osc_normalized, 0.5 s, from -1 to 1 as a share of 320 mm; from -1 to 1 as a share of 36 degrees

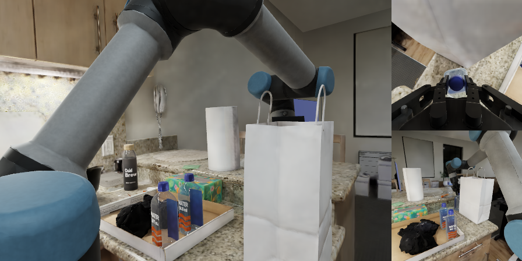R 659 -3 179, -30 -17 -94, -50 87 0, 29. Camera -61 -257 364, 76 65 -6, 65 -76 -3

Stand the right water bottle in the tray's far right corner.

[-0.001, 0.000, 0.150, 0.000, 0.000, 0.000, 0.77]
